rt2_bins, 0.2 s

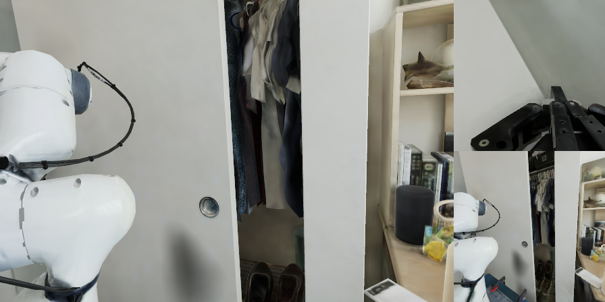R 337 768 243, 64 44 -63, -14 88 46, 0. Camera -150 -413 481, 83 53 -17, 53 -85 -7

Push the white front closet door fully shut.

0 130 111 128 128 128 127 254
